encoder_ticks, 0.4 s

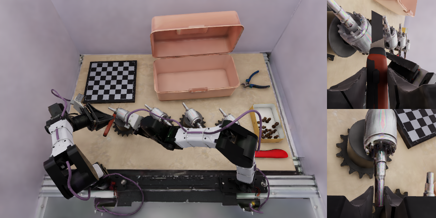R joints 68 109 66 13 15 -16, 244 149 96, 55 67 -49, 83 -43 35, 16. L joints 34 71 44 -47 65 -7, 241 278 160, 59 -70 -41, 13 -41 90, 31. Camera -145 12 977, 47 3 -88, 2 -100 -3
2821,3287,2796,2200,2223,1865,16,2438,2860,2544,1514,2790,1971,31

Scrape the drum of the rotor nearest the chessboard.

2821,3287,2796,2200,2223,1865,0,2439,2858,2550,1513,2790,1972,0
